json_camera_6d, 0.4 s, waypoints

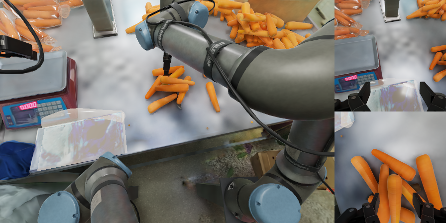R -3 -199 764, -7 62 78, 6 -78 63, 63. L -373 -136 406, -2 -9 100, 100 -2 2, 87. Camera 752, 0 -39 -92
{"right": {"position": [-0.003, -0.199, 0.764], "rotation": [-0.996, -0.092, -0.018, 0.060, -0.776, 0.628], "gripper": 0.063}, "left": {"position": [-0.373, -0.136, 0.406], "rotation": [-0.020, -0.996, -0.090, 1.000, -0.022, 0.022], "gripper": 0.087}}

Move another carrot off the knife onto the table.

{"right": {"position": [-0.006, -0.161, 0.813], "rotation": [-0.996, -0.084, -0.020, 0.054, -0.781, 0.622], "gripper": 0.063}, "left": {"position": [-0.373, -0.136, 0.406], "rotation": [-0.020, -0.996, -0.090, 1.000, -0.022, 0.022], "gripper": 0.087}}
